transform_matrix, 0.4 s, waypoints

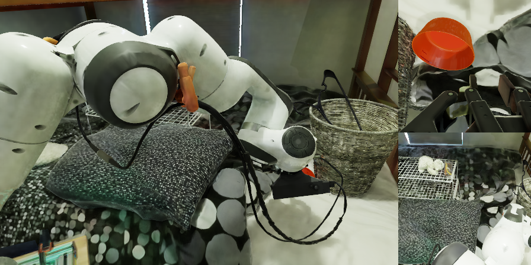R 745 172 89, 41 55 -73, -88 45 -16, 32. Camera 240 -366 617, 33 82 -47, 92 -40 -5
matrix: -0.236 -0.879 0.414 0.745 -0.705 0.448 0.549 0.172 -0.668 -0.162 -0.726 0.089; gripper: 0.032

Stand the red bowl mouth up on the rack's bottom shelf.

matrix: -0.101 -0.877 0.470 0.791 -0.703 0.397 0.590 0.209 -0.704 -0.270 -0.657 0.037
